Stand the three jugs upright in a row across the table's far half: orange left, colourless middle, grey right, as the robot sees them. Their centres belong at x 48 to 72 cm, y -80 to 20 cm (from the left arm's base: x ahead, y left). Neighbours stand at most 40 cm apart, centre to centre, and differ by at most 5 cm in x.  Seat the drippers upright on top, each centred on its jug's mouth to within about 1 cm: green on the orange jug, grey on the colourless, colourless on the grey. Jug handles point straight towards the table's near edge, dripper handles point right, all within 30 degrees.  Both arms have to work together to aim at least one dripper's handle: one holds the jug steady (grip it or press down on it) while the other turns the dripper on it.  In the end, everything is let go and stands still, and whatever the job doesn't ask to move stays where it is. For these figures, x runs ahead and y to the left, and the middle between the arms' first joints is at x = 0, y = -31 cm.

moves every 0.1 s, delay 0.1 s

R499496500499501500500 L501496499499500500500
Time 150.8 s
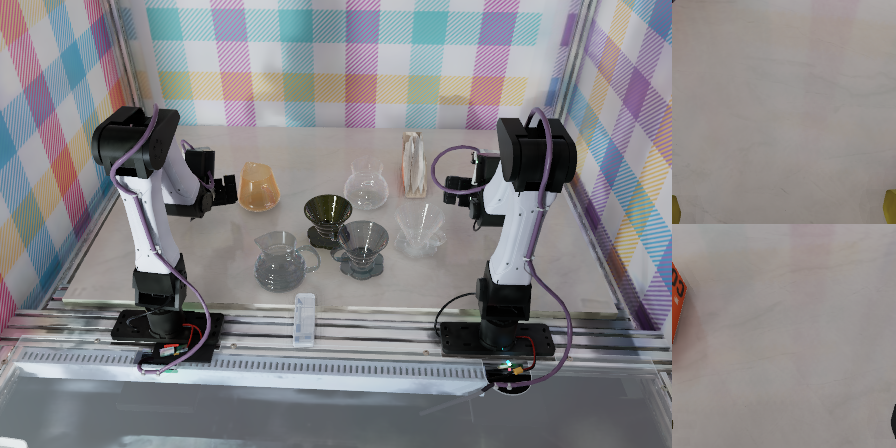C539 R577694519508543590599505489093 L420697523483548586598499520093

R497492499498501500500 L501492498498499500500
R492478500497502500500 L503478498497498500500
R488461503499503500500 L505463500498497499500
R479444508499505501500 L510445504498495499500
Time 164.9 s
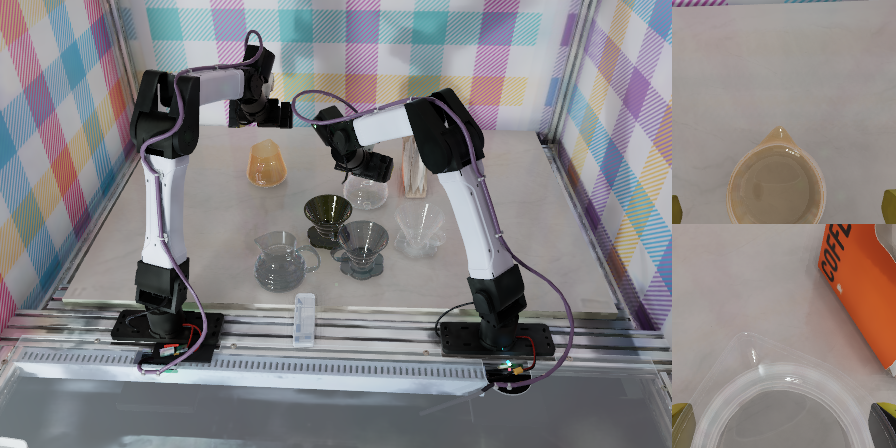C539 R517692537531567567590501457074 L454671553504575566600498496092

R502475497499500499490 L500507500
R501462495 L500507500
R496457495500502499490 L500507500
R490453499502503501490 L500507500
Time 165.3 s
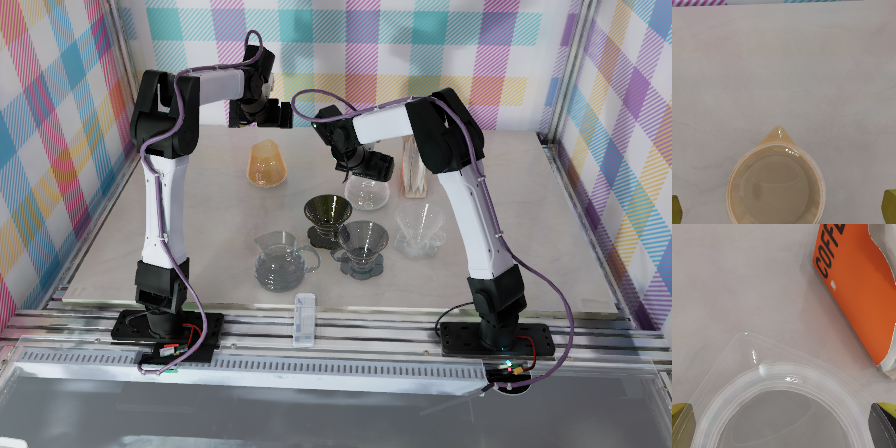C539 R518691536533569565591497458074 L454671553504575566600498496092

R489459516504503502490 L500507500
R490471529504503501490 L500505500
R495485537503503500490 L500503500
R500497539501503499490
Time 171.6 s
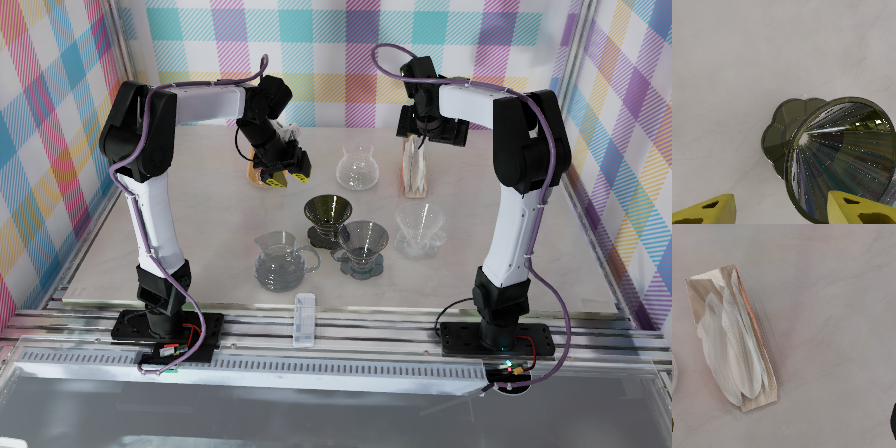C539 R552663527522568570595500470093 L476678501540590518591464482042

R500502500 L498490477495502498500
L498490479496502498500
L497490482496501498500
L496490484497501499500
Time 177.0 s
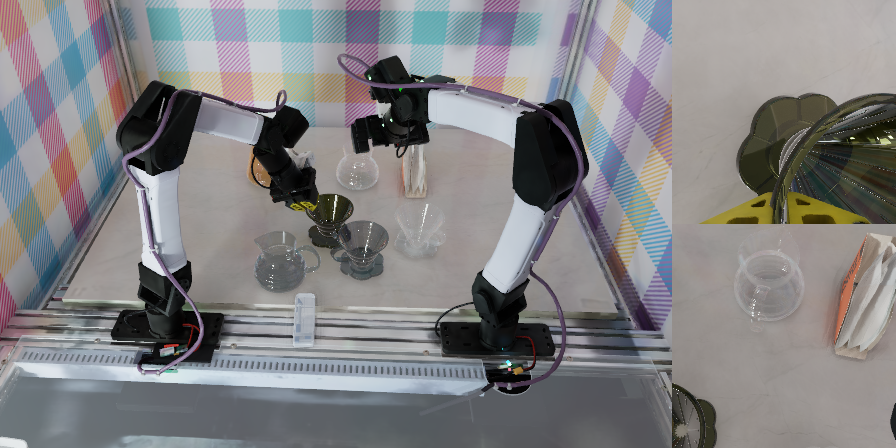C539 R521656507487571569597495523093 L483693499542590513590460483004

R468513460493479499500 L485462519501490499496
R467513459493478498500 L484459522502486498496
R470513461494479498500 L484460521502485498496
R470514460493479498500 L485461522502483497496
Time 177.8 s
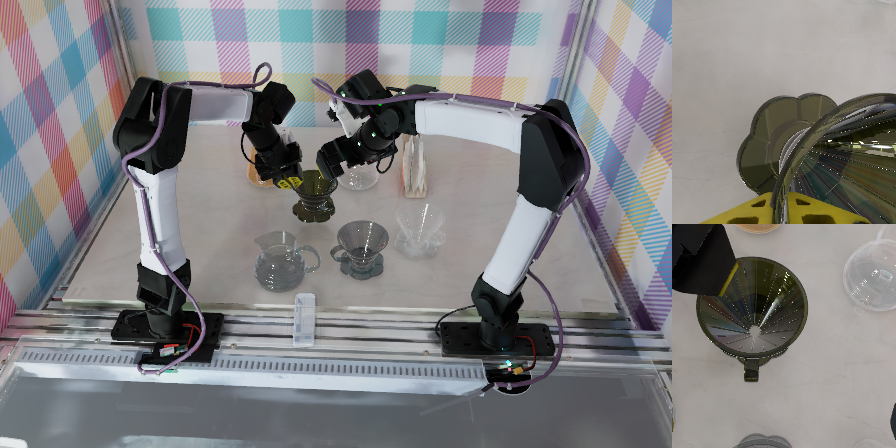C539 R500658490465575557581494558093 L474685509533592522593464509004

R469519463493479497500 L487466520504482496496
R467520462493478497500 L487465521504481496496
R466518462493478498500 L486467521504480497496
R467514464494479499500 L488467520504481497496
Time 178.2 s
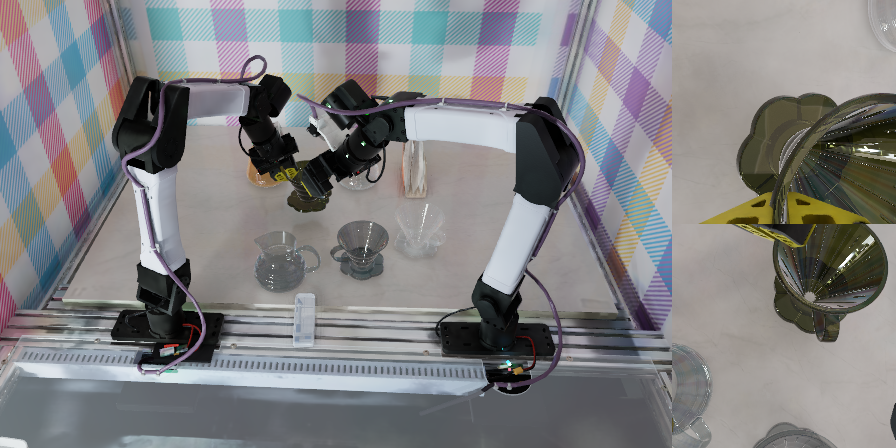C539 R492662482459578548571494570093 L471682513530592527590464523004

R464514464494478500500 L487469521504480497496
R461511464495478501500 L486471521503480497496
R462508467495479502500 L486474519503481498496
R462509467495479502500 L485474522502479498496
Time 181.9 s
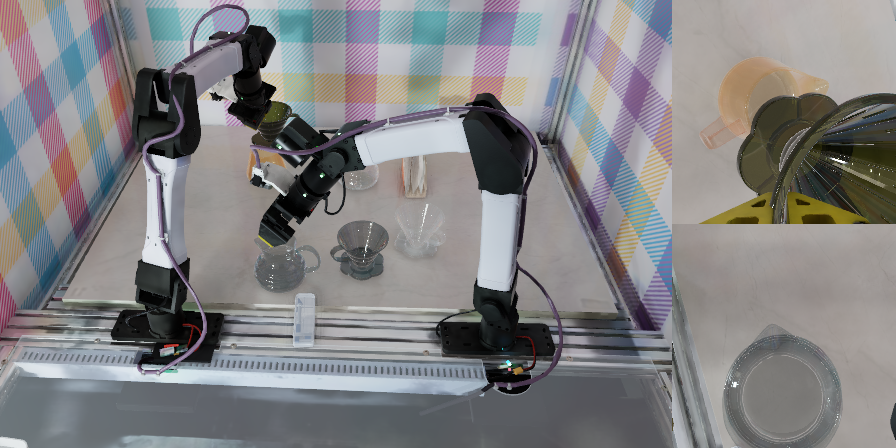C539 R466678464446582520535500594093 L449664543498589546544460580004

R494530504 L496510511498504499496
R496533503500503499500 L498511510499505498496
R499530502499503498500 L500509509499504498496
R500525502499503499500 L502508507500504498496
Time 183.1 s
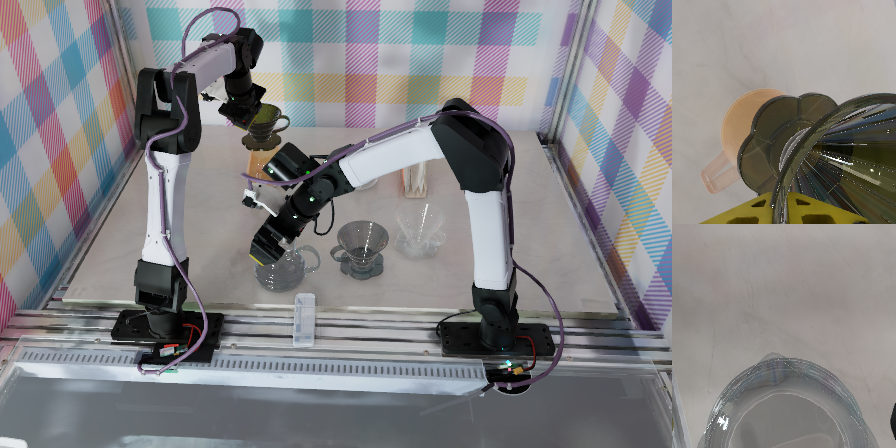C539 R462689465444580520534500594093 L445668546498590544545462580004

R507517501498503497500 L507508503500503498496
R507516501498503497500 L506508502500503498496
R508516501498503497500 L505506502
R508516500498503497500 L504504501
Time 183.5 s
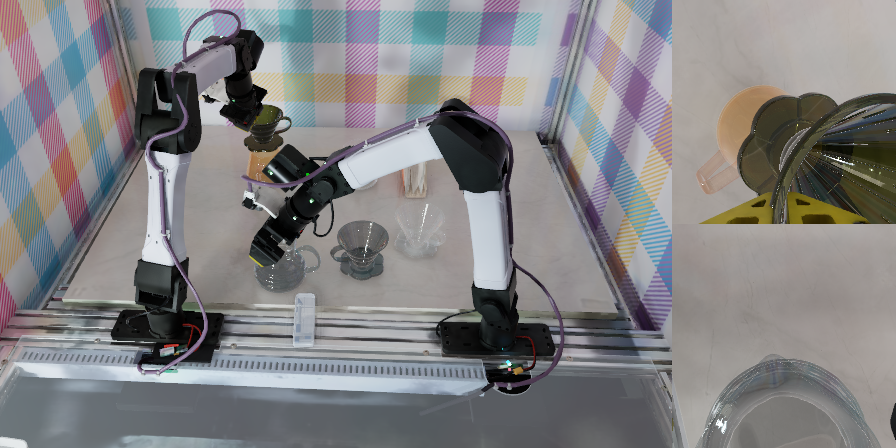C539 R462690465444580520534500594093 L446670546500590544546461580004

R507513500498503497500 L502501501
R504507502499503498460
R502502503500502500460
R502500502500502500472
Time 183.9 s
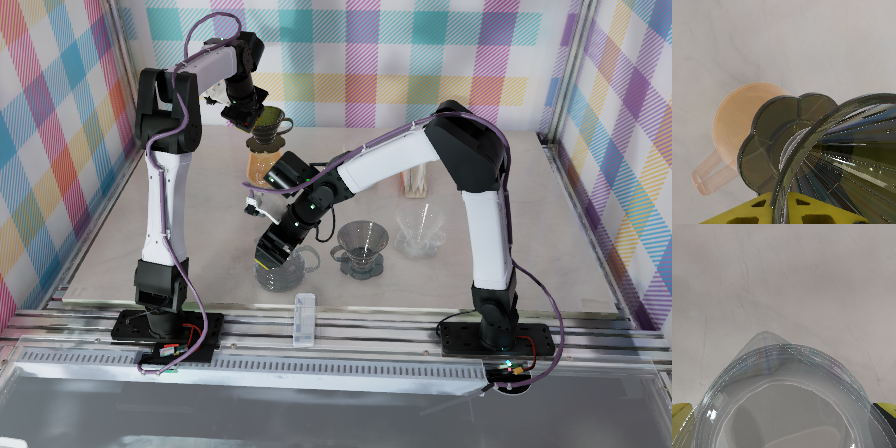C539 R463694465446582520536501593072 L447670547501590544547461579004

R502500501500501500474
R502500501500501500474
R502500501500500500474
R502500501
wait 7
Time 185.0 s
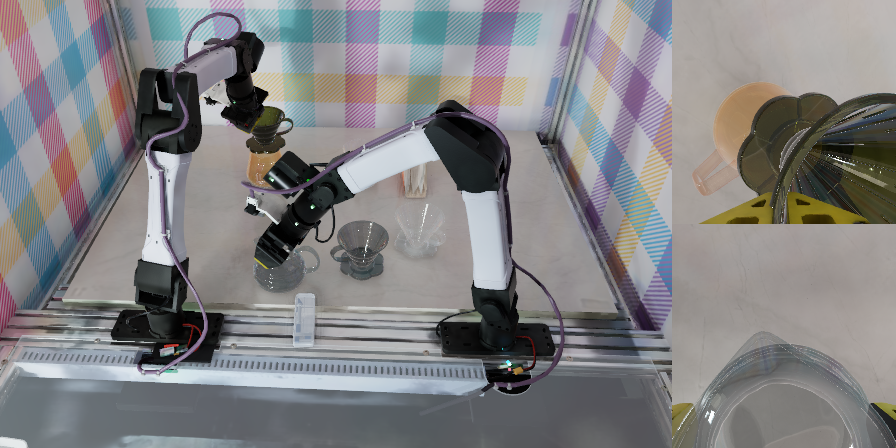C539 R463694465446582520537501593072 L447670547501590544547461579004

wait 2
R502494499500500499490 L500502500
R503488498 L500506500
R504474498500501498490 L500508501
R505459499500502498490 L500507502
R505459500 L500502504
R502446501501502501490 L500501503
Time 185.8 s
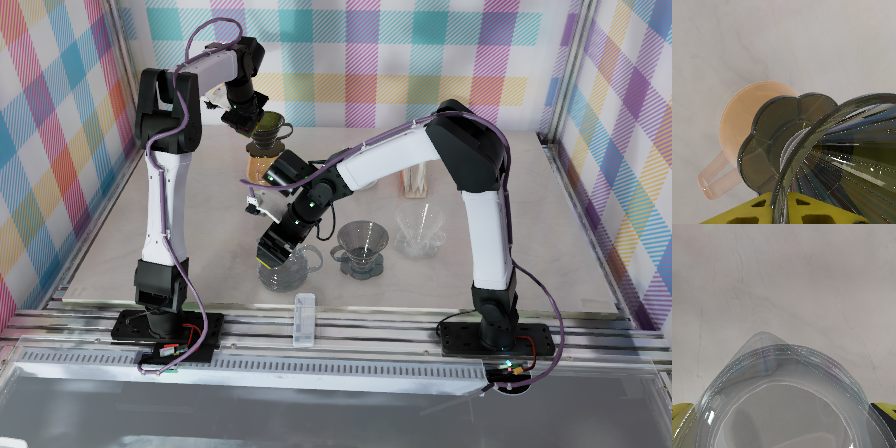C539 R465692464451585520538500593072 L447673547501590544547461579004

R499434501501503504490
R498425502502503505490 L500501499
R498435502502502506490
R506438502502504505490
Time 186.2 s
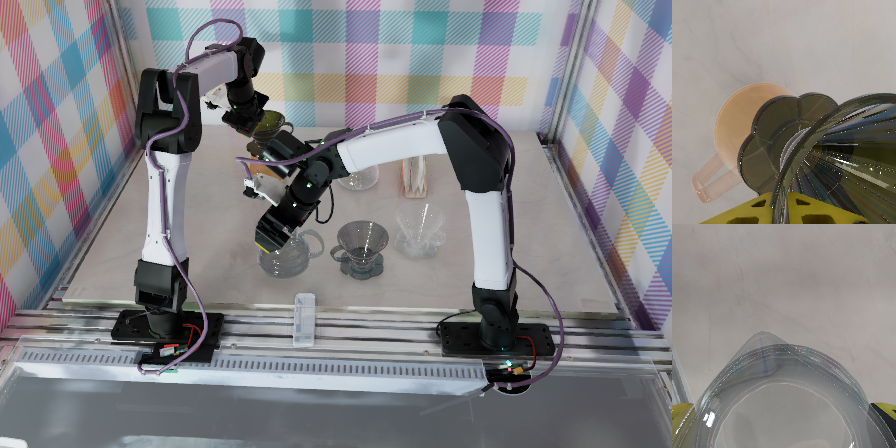C539 R465682465452585521540500592072 L447673547501590544547460579004

R512440503501506504490 L499501498
R515434505502507504490 L499501497
R511438505503506505490 L499501497
R519440509503508506490 L499501497499500500538
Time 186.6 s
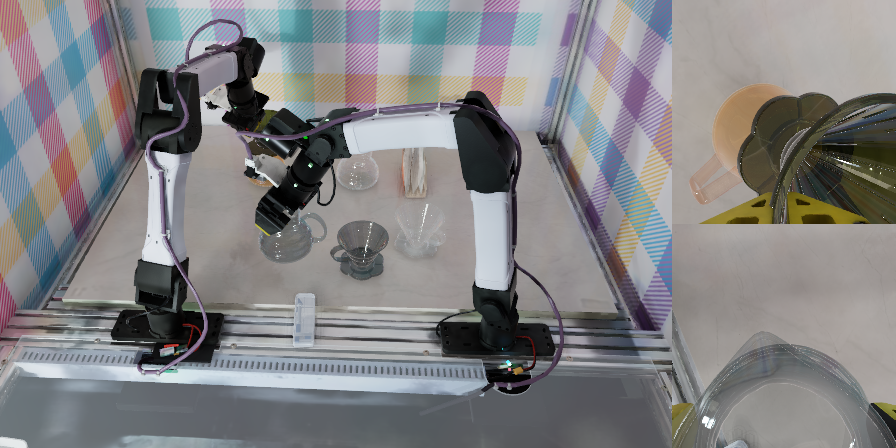C539 R467672466454586523544500590072 L447673548501589545547460579004

R529446513502511505490 L499501497499500500538
R536447517502514505490 L500499498500500500524
R527451513503511505490 L501495500
R529456513504512506490 L500495500
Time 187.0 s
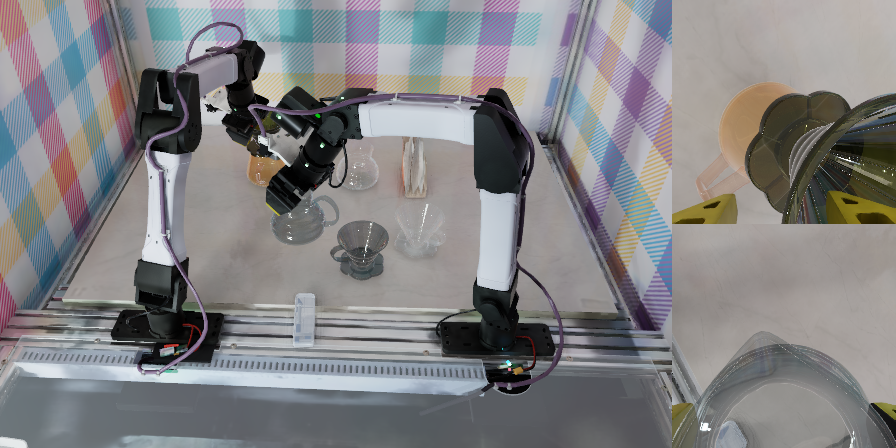C539 R476663471457586528554500584072 L447675547501590543547461579041

R533463515504513506490 L500495500
R542468518503516506490 L500495500
R535475515503513505490 L500496500
R536482514502512503490 L499492498
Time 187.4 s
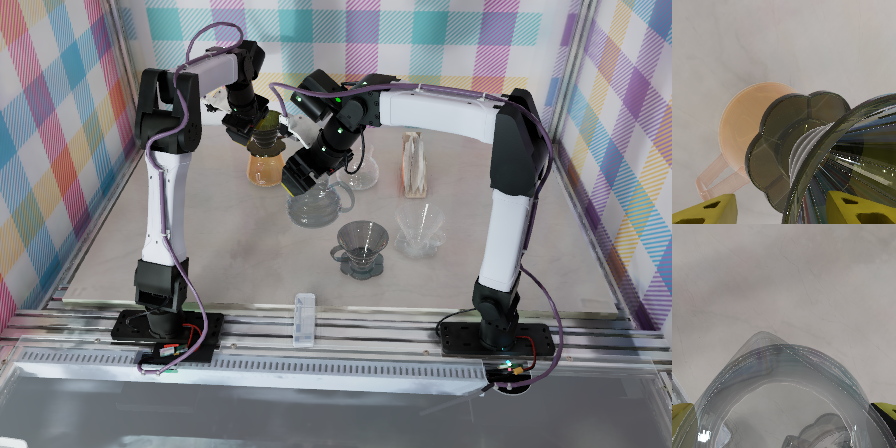C539 R485657476459584536565500576072 L447675547501590543547461579041

R536486515502512503490 L499488496
R542487517502514503490 L498486494500500500500
R534483514503512503490 L498489494
R532481515503511504490 L498484492499501500500
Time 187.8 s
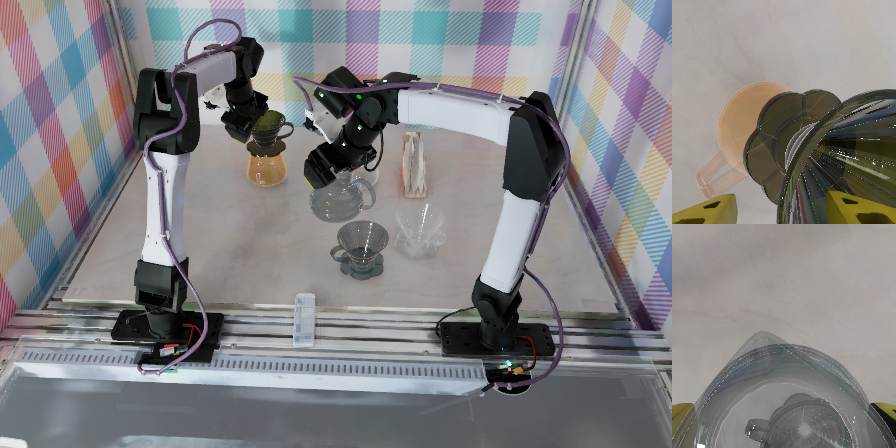C539 R497659482465585540575500566072 L446672546501590544547461579041

R533483517503512504490 L499477491500502500500
R539487519503513503490 L500468489501503500500
R532485515503510503490 L500470492502503499500
R529484515504510503490 L505476490503508499500
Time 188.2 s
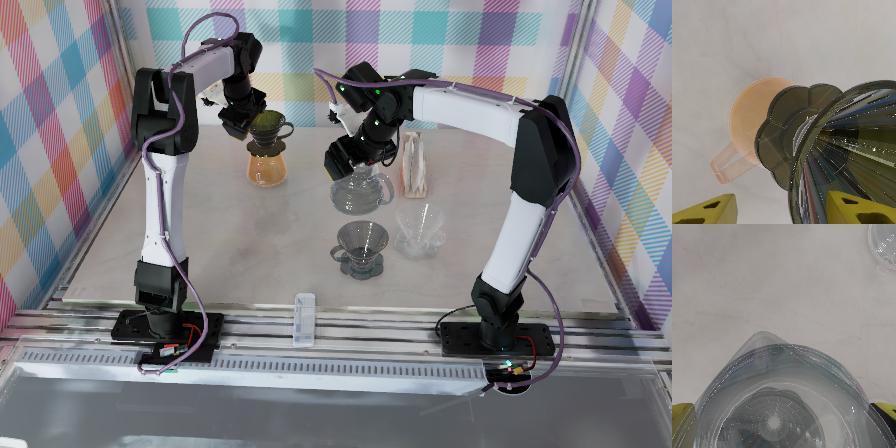C539 R507659488471585544583499556072 L446667543501590544548461579041

R531483518504510504490 L510485488503513499500
R537485521504512503490 L514491486503516500500
R529484517504510504490 L512496489502514500500
R526483517505508504490 L516498493503515499500
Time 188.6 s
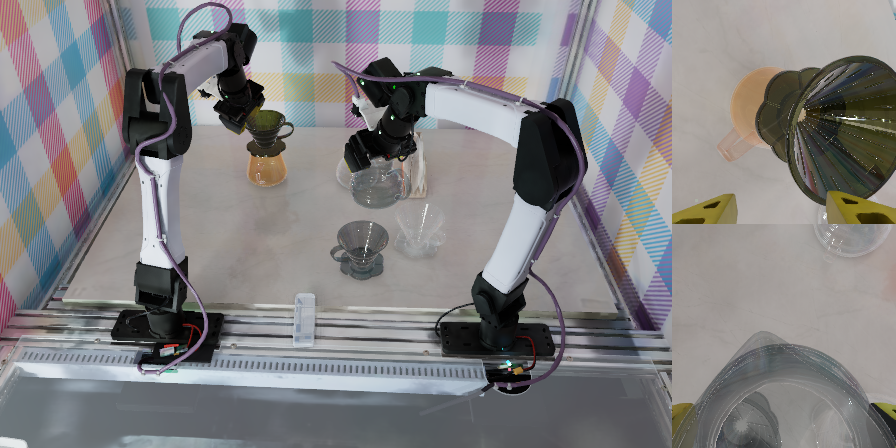C539 R516660494476585547589499546072 L446663539505589545554459574041

R527483518505508504490 L519498494504517499500
R532483524505510504490 L521498493505519498500
R524482520506508504490 L519496496506515498500
R521482520506506504490 L520494497507516498500
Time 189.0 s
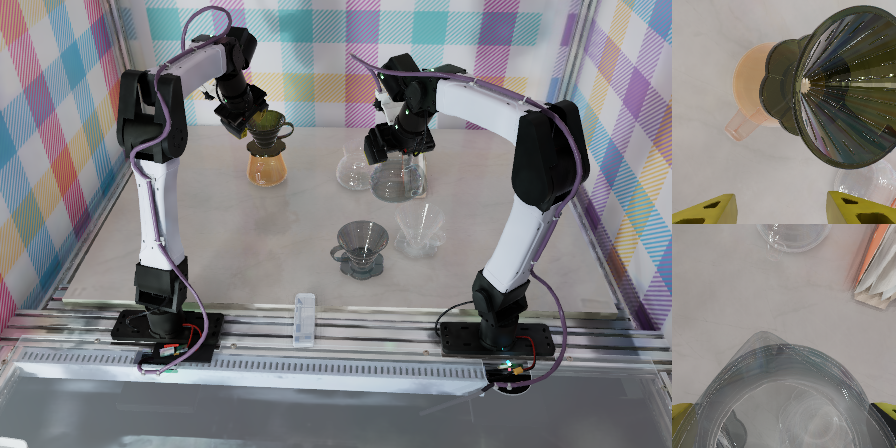C539 R527661500483585549594499533072 L449663535511589544564459566041

R521483523506506503490 L521495497507517498500
R527484528506508503490 L522496494507519498500
R521484525506506502490 L519496497506515497500
R518484527506505502490 L520495497506516497500
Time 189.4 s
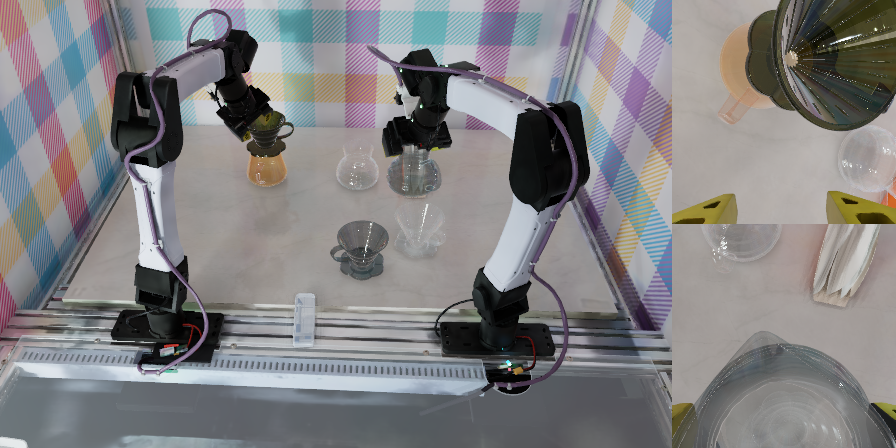C539 R539661507490585551598499520072 L453663531518587545573457554041

R519483531506506502490 L521495496507517497500
R524480537507508503490 L523497493507519498500
R519477532508506503490 L520497495506516498500
R518476532509505503490 L521495496507516497500
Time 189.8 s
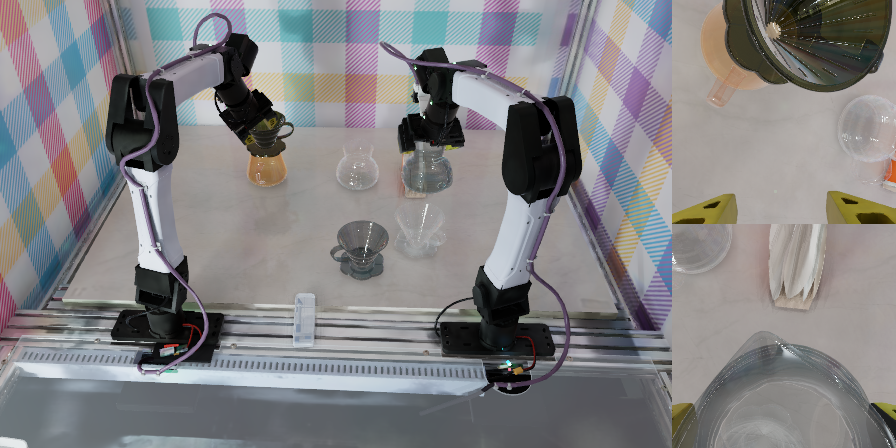C539 R546664513496586550599499511072 L456663528524586544578456544041

R519476534509505502490 L521496496507517497500
R523477540509507502490 L523497492507520497500
R528478543508509502490 L525497491508522497500
R529478542508509501490 L526497490508523496500
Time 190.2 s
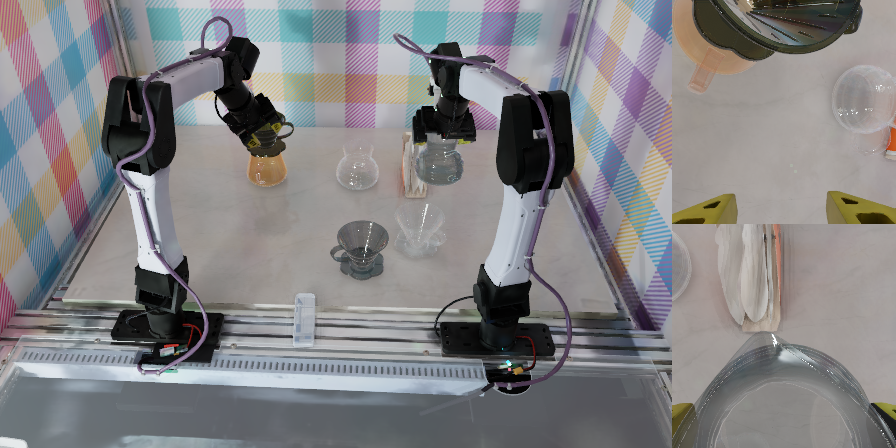C539 R556664522502586551600499499072 L460664524532585542584454529041

R526477539508508501490 L525497491508521496500
R526478538508508501490 L525496492508521496500
R527478539508509501490 L525496491508521496500
R530479541508510500490 L525497490508522496500
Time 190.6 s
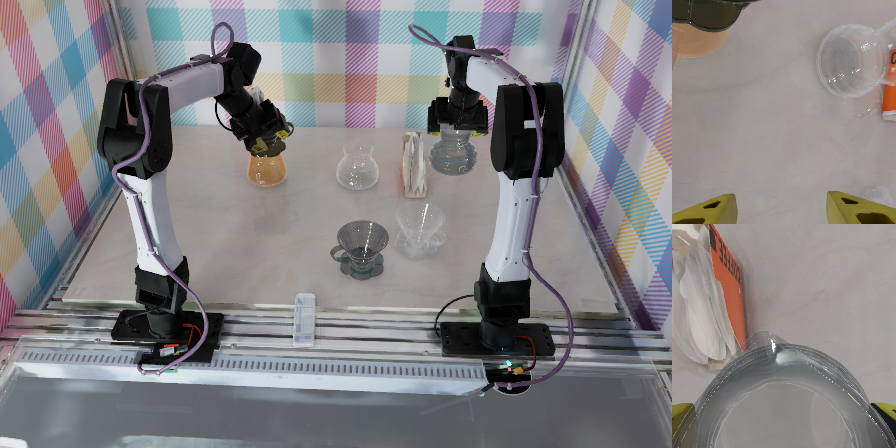C539 R565664532507586551599499489072 L465664519541583538587452512041

R531484541508511500490 L525497490508522496500
R531488539507512500490 L525497490508522496500
R532491539507513500490 L525497490508521496500
R524487531508510500490 L521497493507517496500
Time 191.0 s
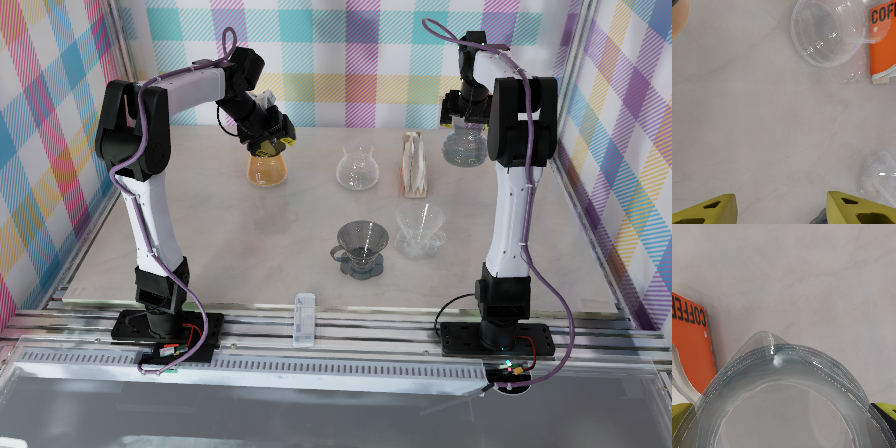C539 R575667542513585550597499477072 L470665515548581533587451494041

R521494528508509499490 L521497492507517496500
R519501527509508499490 L521498491507518496500
R521508532509508499490 L523499489507520496500
R518504528508507499490 L520497492506516496500
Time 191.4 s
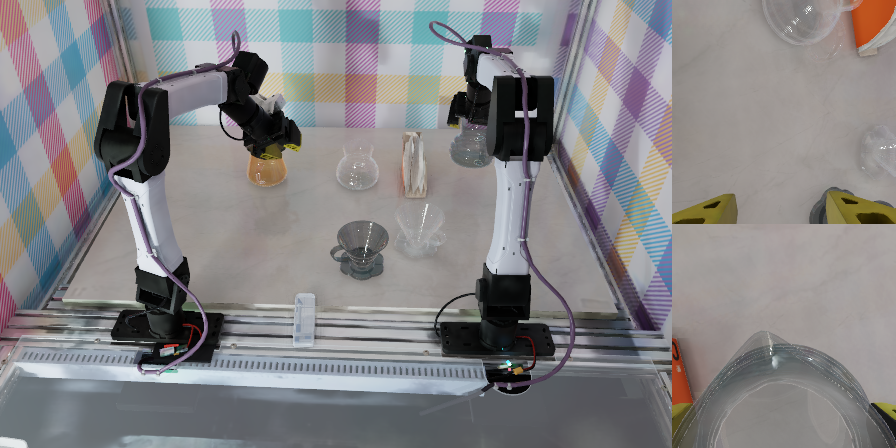C539 R580672547516585550595499470072 L473666512552580529585451482041

R514511522507506499490 L521498491506517496500
R510516518507505499490 L522499490506519495500
R508520517507504499490 L523501488506520495500
R507526515506504499490 L526503484507524495500
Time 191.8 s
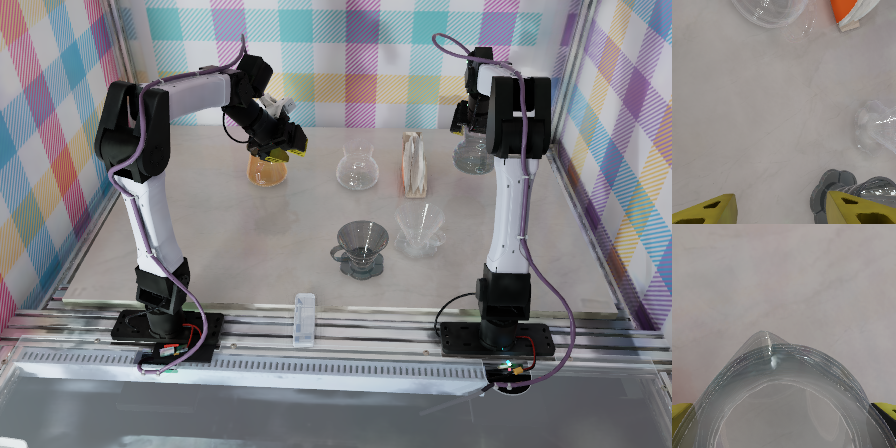C539 R583680551519584550594500466072 L476667509557579524581451469041

R507527514506503499490 L528505482507527495500
R506520513506503499490 L531507479508530495500
R506512514507502499490 L531509478507530495500
R506504514507502498490 L531514477506531496500
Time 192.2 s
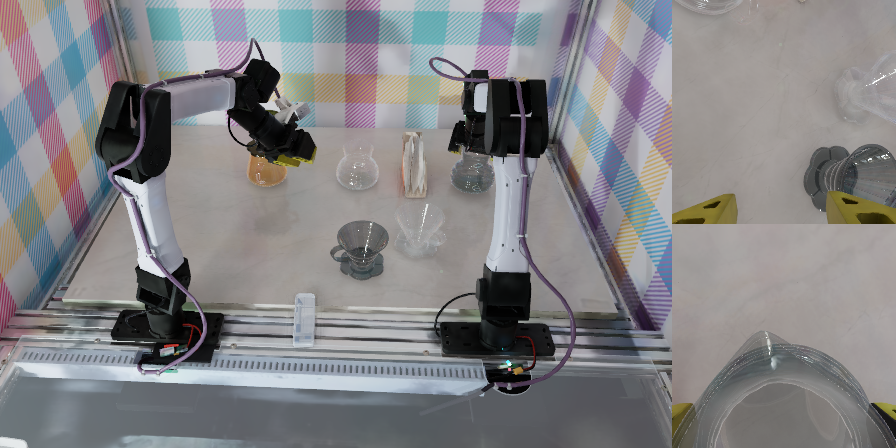C539 R583694550519585548593499464072 L483667502563576514569453445041

R505501513507502498490 L531517478505531497500
R505500509505502499490 L530520477504531497500
R504500507503502499490 L529519476504531497500
R503499505 L521513482502523497500
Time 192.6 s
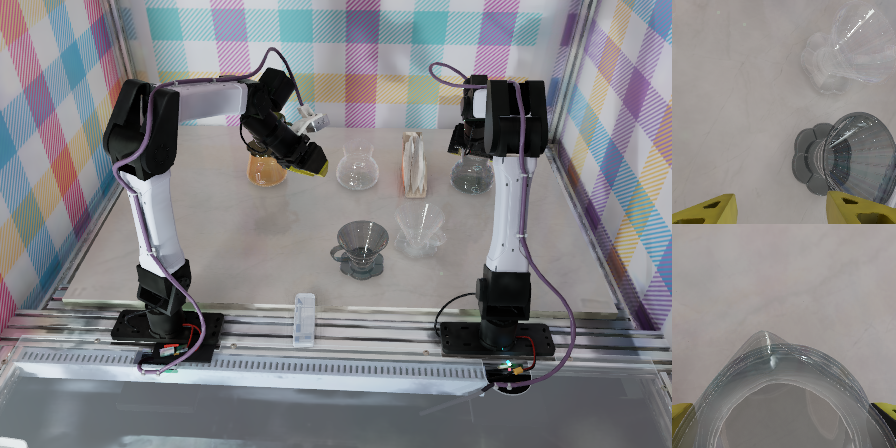C539 R584694552520583552593500463072 L489670496566575502552456427041

R503500505 L520511483501521497500
R503500504 L519510484500519497500
R503499504 L520511484500519498500
R503500504 L517508488499515498500
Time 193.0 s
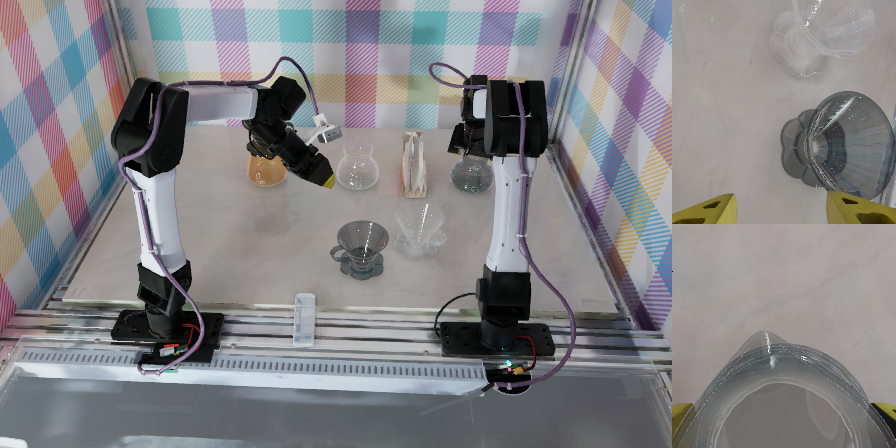C539 R584694553521582553593501463072 L494674492566575493537460417041

R502499503 L515505490499513497500
R502499503 L514504491498512497500
R502499502 L514505490498512498500
R502500502 L515506489497512498500
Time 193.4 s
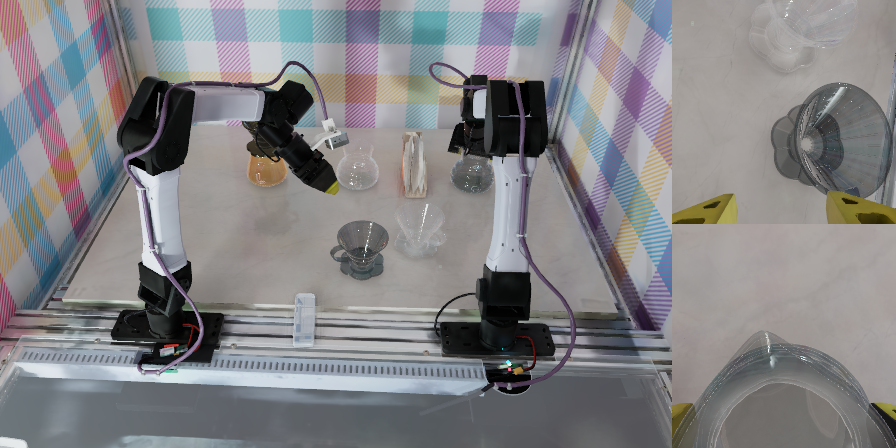C539 R584694553521582553593501462072 L496675490565575488528462412041

L513506490497510498500
L512506491497510498500
L513506491497509498500
L512505492496508498500
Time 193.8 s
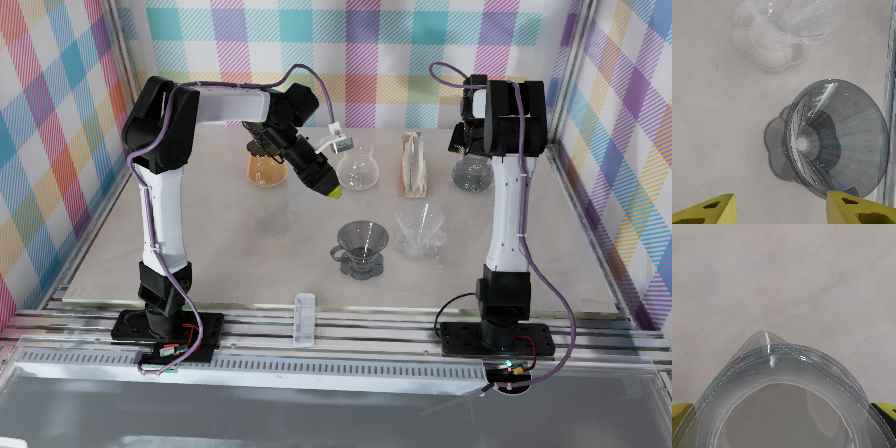C539 R584694554521582553592501462072 L498676488564575485521464409041

L511504493495506498500
L509503495495505498500
L508503496495504498500
L508503496495504499500
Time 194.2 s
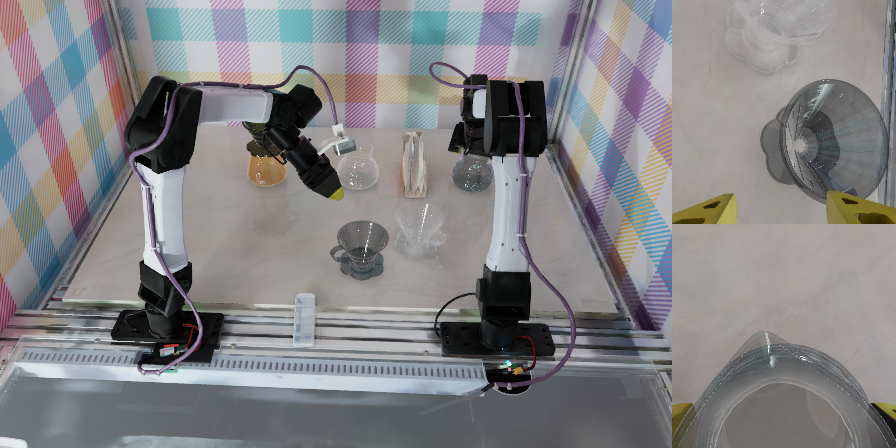C539 R585694554522582553592501462072 L499676487564575484518465408041

L508503496495503499500
L506503496496503499500
L503502495497502499500
L502500497
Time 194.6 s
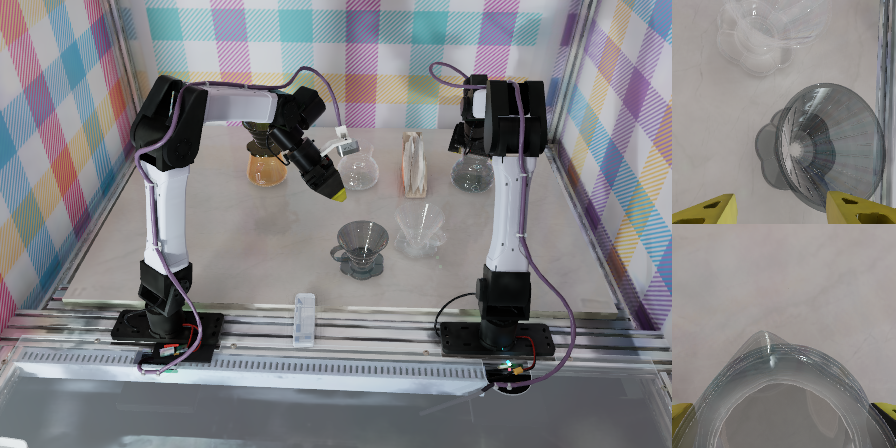C539 R585694554522582553592501462072 L500677487564574479515461409041

hold
hold
hold
hold
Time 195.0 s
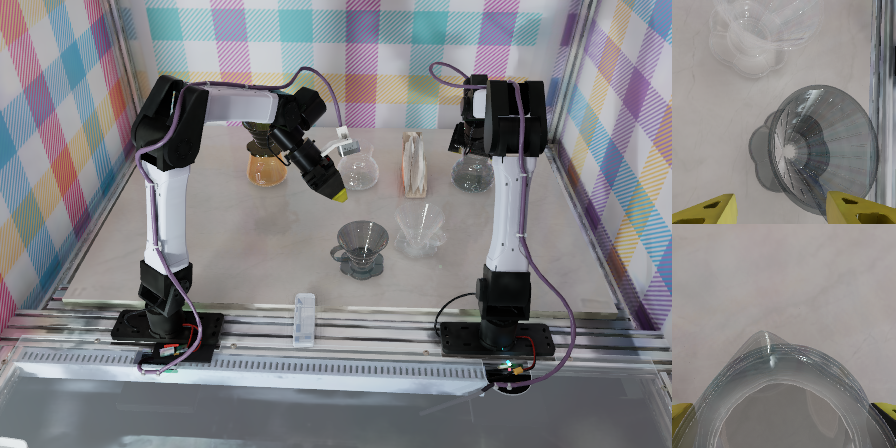C539 R585694554522582553592501462072 L501677486564573478515460409041

hold
R500500499500499500522 L503504501500497500500
R500500499500499500522 L507507502500495500500
R499500499500499500518 L514516501500493500500
R497500499 L520525501501491500500
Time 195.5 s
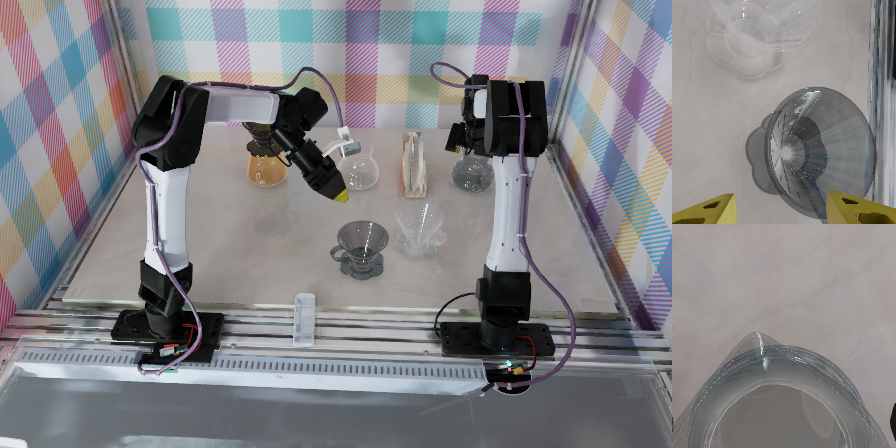C539 R586694554522582553592500461093 L503677485565573478515459410041

R496494497 L521535500501492501500
R495488496499499501500 L520539502502493501500
R495476493 L515535505503494501500
R494461492 L511529505504494500500
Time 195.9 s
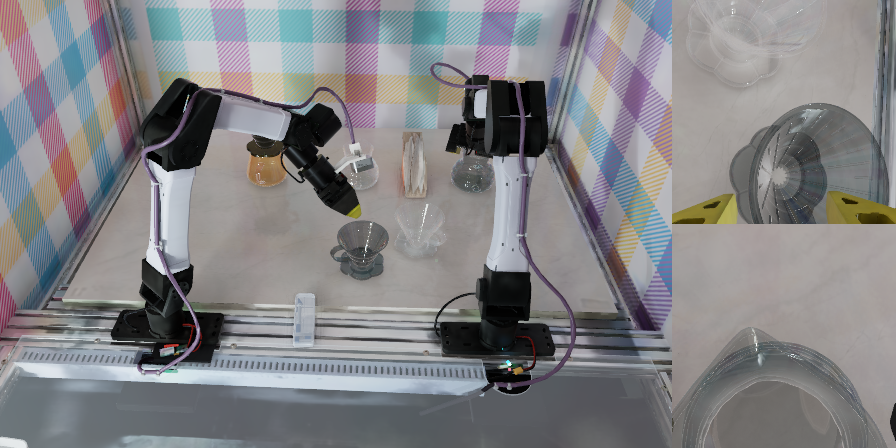C539 R586694552522583551592499462093 L509687482564573477518457411041

R490449488501498499500 L507521506504495500500
R486441482502496498500 L504516506504496500500
R485442481502496498500 L503514507503496500500
R476449476501492497500 L500512506503496501500
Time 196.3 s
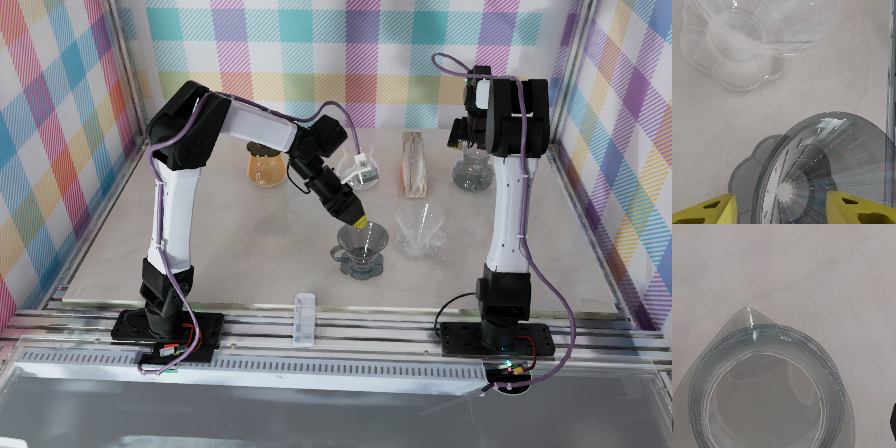C539 R585687549523585548592497462093 L511690481565573479518458411041

R470459470500490495500 L499511505503496501500
R466468463498488494500 L498510504503496501500
R465476457496487494460 L497510504502496501500
R467482456495488494460 L497509505502496501500
